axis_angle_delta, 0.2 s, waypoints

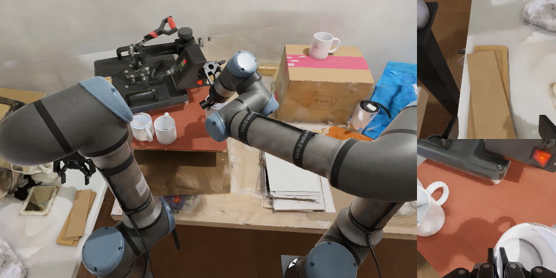R 530 53 258, 34 34 -88, 69 -72 0, 9. L 265 541 75, -65 0 -76, 0 100 0, 87. Camera -202 1 968, 63 5 -78, 7 -100 0

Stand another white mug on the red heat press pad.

right position: -5.4 8.1 -3.7; rotation: 0.09 -0.17 0.98 5.8; gripper: 0.0
